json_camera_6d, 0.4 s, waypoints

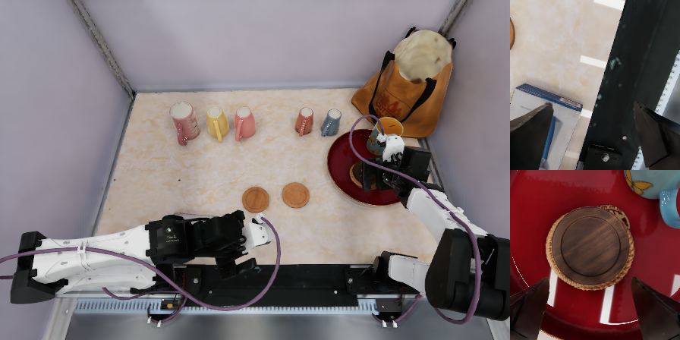R 383 19 880, -7 -29 95, 99 -16 3, 87. L -39 211 723, 61 24 76, 26 84 -47, 86. Camera 855, -4 -49 -87
{"right": {"position": [0.383, 0.019, 0.880], "rotation": [-0.143, -0.944, -0.296, 0.987, -0.159, 0.028], "gripper": 0.087}, "left": {"position": [-0.039, 0.211, 0.723], "rotation": [0.751, -0.486, -0.448, 0.263, 0.841, -0.472], "gripper": 0.086}}

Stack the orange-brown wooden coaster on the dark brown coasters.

{"right": {"position": [0.242, 0.070, 0.852], "rotation": [-0.343, -0.914, -0.217, 0.910, -0.380, 0.164], "gripper": 0.087}, "left": {"position": [-0.039, 0.211, 0.723], "rotation": [0.751, -0.486, -0.447, 0.263, 0.841, -0.472], "gripper": 0.087}}
